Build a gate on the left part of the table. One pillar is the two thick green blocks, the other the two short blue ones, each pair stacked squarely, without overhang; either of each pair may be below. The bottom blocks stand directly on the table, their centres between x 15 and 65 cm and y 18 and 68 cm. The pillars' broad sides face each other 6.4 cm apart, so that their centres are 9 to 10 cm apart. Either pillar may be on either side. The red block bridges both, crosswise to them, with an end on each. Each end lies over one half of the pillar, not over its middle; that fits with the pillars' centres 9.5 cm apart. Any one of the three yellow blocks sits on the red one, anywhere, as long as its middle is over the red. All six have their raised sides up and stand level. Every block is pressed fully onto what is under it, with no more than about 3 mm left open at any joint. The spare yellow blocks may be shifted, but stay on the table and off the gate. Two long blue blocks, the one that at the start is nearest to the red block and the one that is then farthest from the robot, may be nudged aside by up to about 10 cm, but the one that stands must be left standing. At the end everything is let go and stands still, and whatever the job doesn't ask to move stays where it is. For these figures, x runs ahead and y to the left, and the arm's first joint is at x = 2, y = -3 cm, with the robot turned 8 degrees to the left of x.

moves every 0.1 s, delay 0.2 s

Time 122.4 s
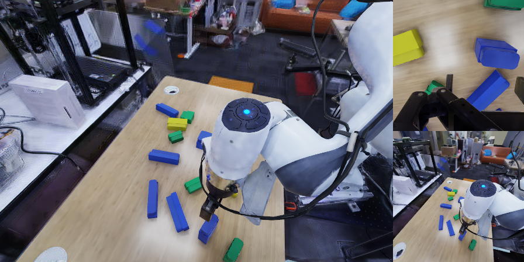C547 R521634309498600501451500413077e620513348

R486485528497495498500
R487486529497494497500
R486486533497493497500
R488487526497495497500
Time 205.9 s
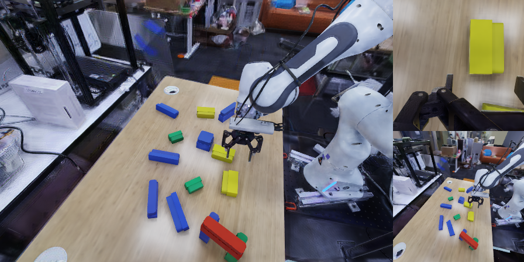C547 R549651356493590457402501518077e636510362

R490506504
R490505504
R490505504
R491505503
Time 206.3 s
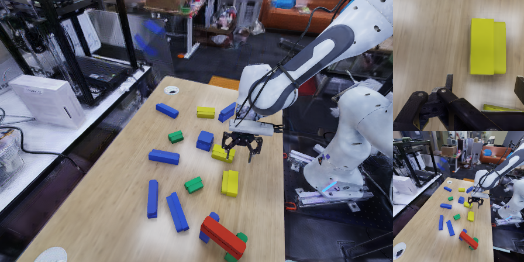C547 R549652356493590458402501518077e634510362

R492504503
R493502502
R496501501
hold
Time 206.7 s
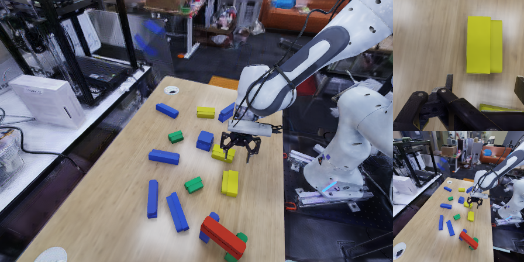C547 R547653357492590458402499517077e632510362

hold
R501498499
R501498499
R501498499
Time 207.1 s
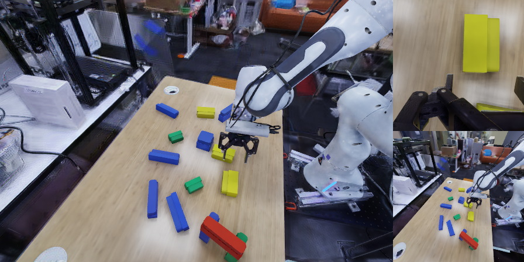C547 R546654357492591458402500517077e630510362

R501498499
R501498499
R501498499
R501498499
R501498499
R501498499
R501498499
R501498499
R501498499
R501498499
R501498499
R501501497
R501505496
R500514492
R499523488
R499531487
R498536490504499498500
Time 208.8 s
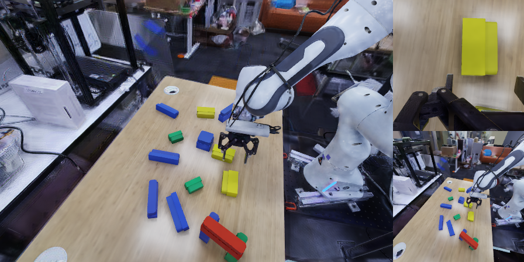C547 R546654355490589455402498518077e629511361

R498535496505499497500
R498532498505499497500
R496528500505500498500
R494524500504500499500
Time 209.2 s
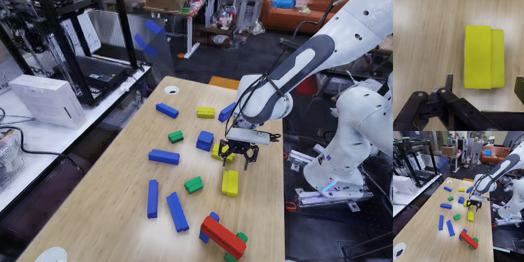C547 R546659351490589455402499518077e625511360

R494523501504500499500
R494522501504499498500
R494522501504499498500
R495520501504499498500
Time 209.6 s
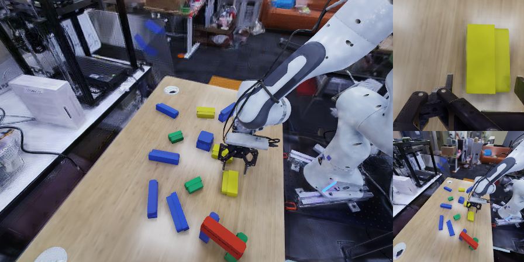C547 R546663350490589455402498518077e620512358

R495520501504499498500
R496519502504499498500
R496517503504499499500
R496516504504500499500
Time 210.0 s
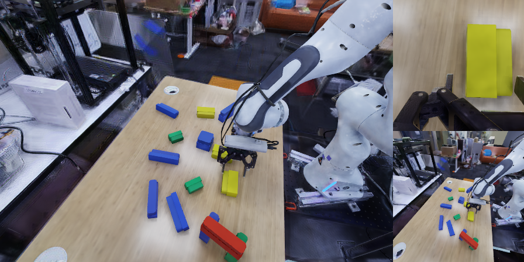C547 R546665349491589455402499518077e618513357

R496515504504500499500
R496514504504500498500
R496513504504499498500
R496513504504499498500
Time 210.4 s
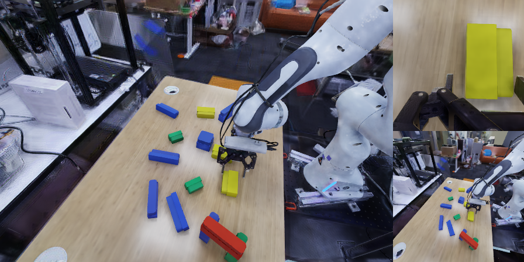C547 R545666349490589455402499518077e617513357

R497512503504499498500
R499510502503500498500
R500506501
hold
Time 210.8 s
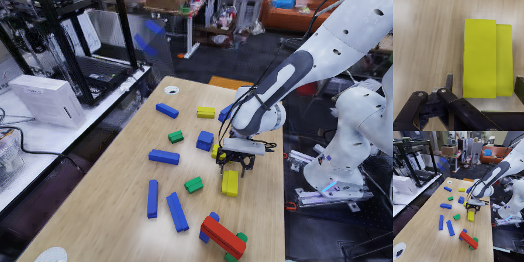C547 R545668349492590458401499517077e614514355

R499498500
R499496500
R500496500
R501496500
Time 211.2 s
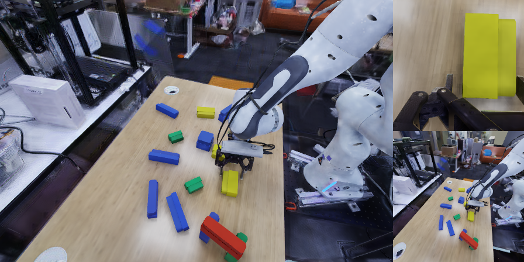C547 R544670350493591459401500517077e612515355

R501496500
R501496500
R501496500
R501496500
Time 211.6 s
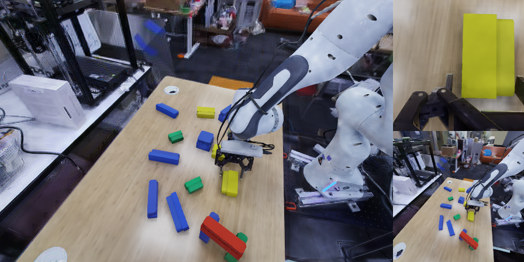C547 R544670350493591459402500518077e612515355

R501496500
R502497500
R502497500
R503499500
R504500500
R504500500
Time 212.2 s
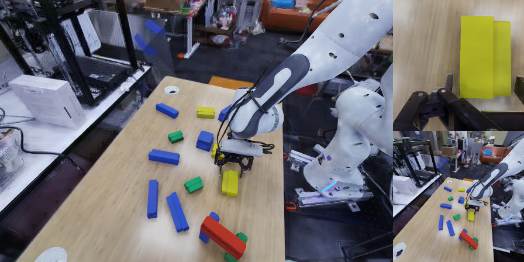C547 R544669350492591458402499518077e612515355

R503500500
hold
hold
hold
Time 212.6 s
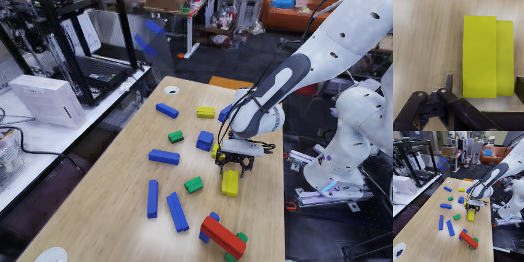C547 R545669350492591458402500518077e613515355

hold
R500500500500499500460
R500500500500499500460
R500500500500499500460
R500500500500499500460
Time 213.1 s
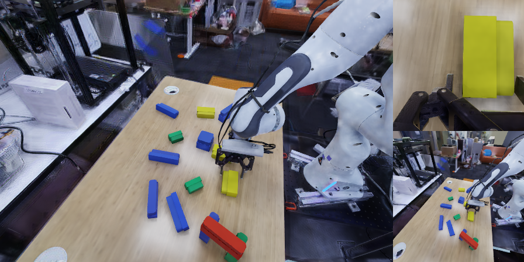C547 R545669350492591458402500518069e613515355

R500500500500499500460
R500500500500499500460
R500501500500499500460
hold
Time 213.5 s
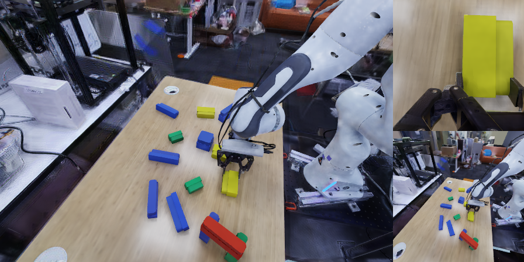C547 R545669350492590458402500518055e613515355

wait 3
R500495500
R500490500
R499479499
R498469497499501501490
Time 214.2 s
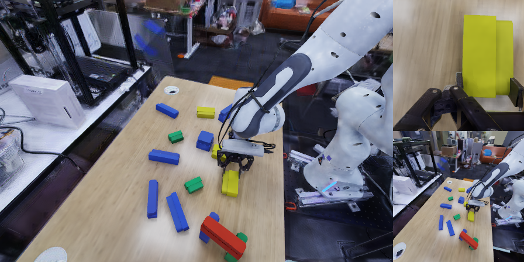C547 R545668350492591459401499516055e614514356

R496460493496499504490
R495456490494496507490
R492459486492492511490
R489464484490489513490
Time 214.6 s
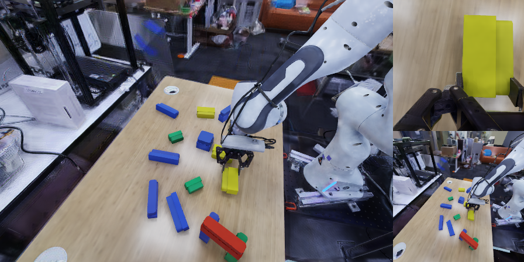C547 R542660349491590457401497512055e621512358

R486470481490486516490
R483474480488486517490
R479476478488486519490
R476476476488486520490
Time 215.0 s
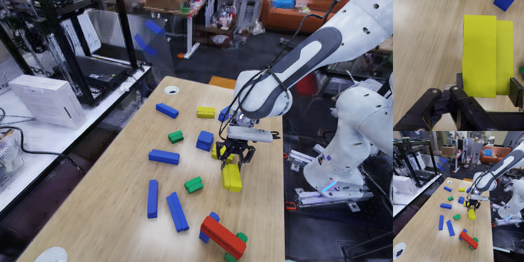C547 R540650344486584447401483499055e628511360

R473476475488486520490
R472475474488486520490
R472476473488487521490
R471478473488487521490
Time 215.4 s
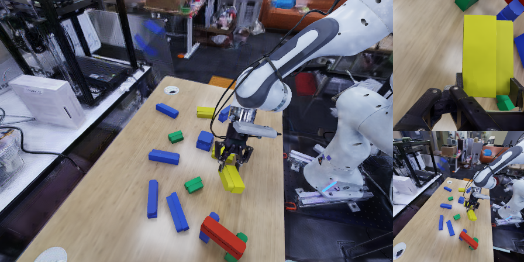C547 R536643338481573435408463486055e629511361

R472481473489488521490
R472484473489488521490
R471487472490489521490
R471490472490489521490
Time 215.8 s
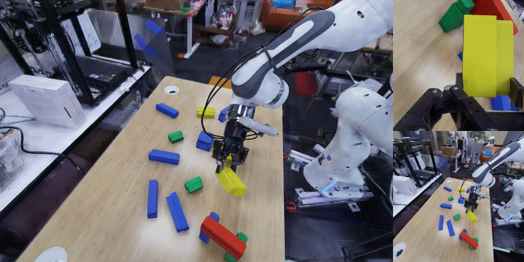C547 R531634330477559423422442479055e628511361

R470493471490490521490
R470494471490490521490
R470495471489491521490
R470495470489492521490
